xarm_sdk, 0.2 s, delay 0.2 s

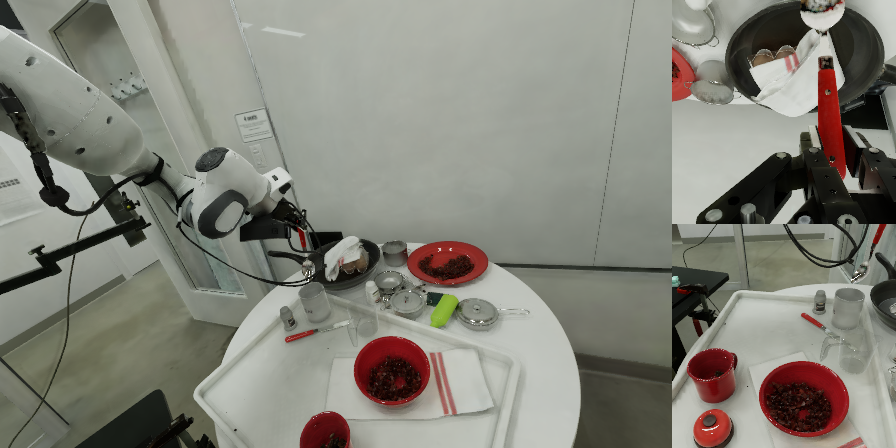R 667 192 295, 57 28 -77, -45 89 -1, 18. Camera 300 -468 594, 55 73 -39, 71 -66 -24
arm.set_servo_cartesian([666.8, 191.8, 294.9, -179.3, 39.4, -152.9])
arm.set_gripper_position(179)

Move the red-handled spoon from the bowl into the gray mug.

arm.set_servo_cartesian([671.8, 197.4, 289.0, -180.1, 37.9, -152.5])
arm.set_gripper_position(2)
